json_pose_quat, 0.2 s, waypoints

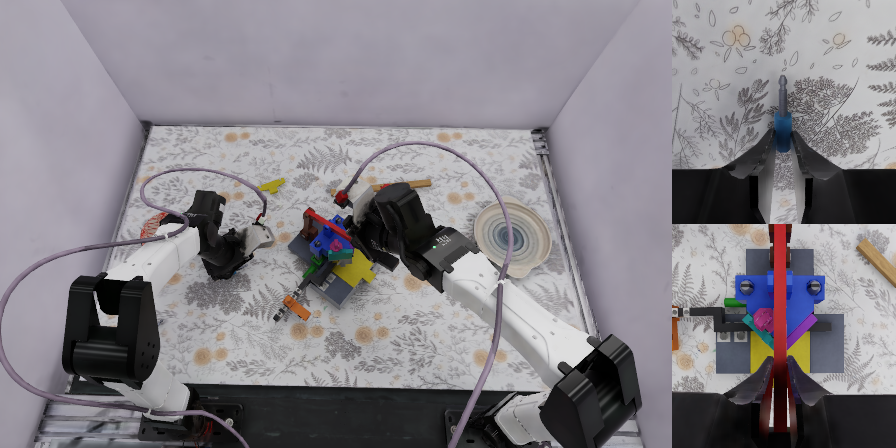R 334 -18 185, 46 60 -65, 80 -60 1, 10. L 316 273 30, 11 -22 -97, -86 -51 1, 12. Camera -5 10 909, 46 2 -89, 2 -100 0
{"right": {"position": [0.334, -0.018, 0.185], "rotation": [0.180, -0.813, -0.408, -0.376], "gripper": 0.010}, "left": {"position": [0.316, 0.273, 0.030], "rotation": [0.067, 0.861, -0.493, 0.105], "gripper": 0.012}}

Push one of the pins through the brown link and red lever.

{"right": {"rotation": [0.180, -0.813, -0.407, -0.376], "gripper": 0.000}, "left": {"position": [0.325, 0.263, 0.062], "rotation": [0.060, 0.869, -0.478, 0.114], "gripper": 0.000}}
